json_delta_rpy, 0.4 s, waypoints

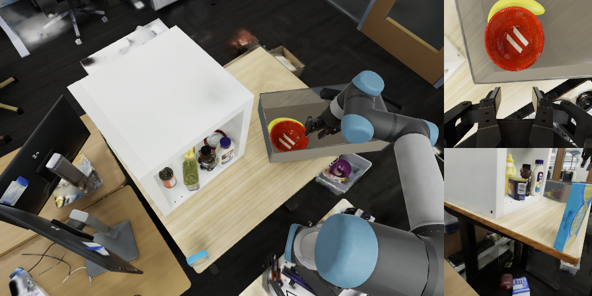R 364 -219 216, 15 17 -97, -63 -74 -23, 42. Camera 191 358 1106, 34 -29 -89, -64 -76 0

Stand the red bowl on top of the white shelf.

{"arm": {"position": {"x": 14.4, "y": -101.9, "z": -45.4}, "rotation": {"roll": 4.8, "pitch": -4.3, "yaw": 0.3}}}
